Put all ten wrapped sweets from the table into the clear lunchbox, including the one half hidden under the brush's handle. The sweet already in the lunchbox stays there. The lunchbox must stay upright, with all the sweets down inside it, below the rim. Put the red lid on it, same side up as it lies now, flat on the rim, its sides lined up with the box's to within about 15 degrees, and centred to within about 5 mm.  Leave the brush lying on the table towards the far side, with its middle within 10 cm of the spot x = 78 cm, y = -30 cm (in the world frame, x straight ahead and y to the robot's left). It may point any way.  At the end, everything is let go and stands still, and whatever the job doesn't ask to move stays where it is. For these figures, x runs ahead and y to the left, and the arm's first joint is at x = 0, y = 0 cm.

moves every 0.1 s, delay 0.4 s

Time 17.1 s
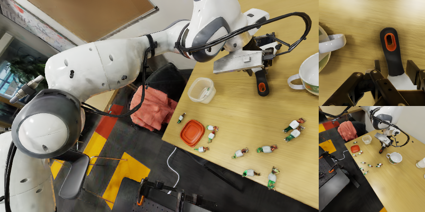C537 R496640363501600500414501551045e407523301

R469496448501524501500
R469495449501524500500
R469495451501524500500
R469495451501524500500
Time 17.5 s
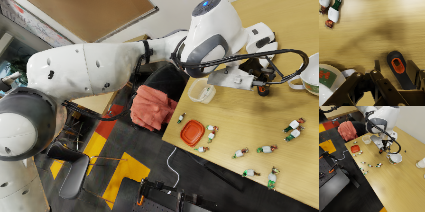C537 R492642349500600499430501572045e404514299

R469495452501524500500
R470495452502524500500
R470496453502524501500
R470496453502524501500
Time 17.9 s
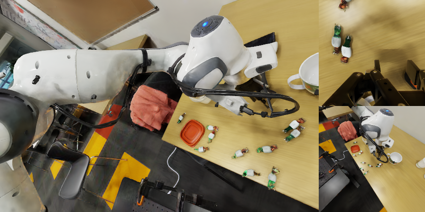C537 R488644335500600498450502587045e401509297

R470498456502524501500
R472499461502522500500
R474498470502517500500
R476500476501514500500
